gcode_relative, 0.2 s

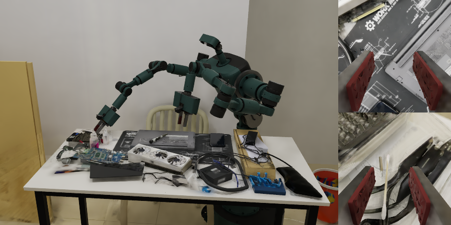R 753 -132 41, 69 12 -71, 17 -99 0, 30. L 381 217 165, 20 5 -98, 26 -97 0, 33. Camera 984 1674 794, -32 -88 -34, -94 34 0

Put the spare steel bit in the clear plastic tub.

T2 G91 G1 X0.0 Y0.0 Z0.0 A0.0 B0.0 C0.0 S33.9
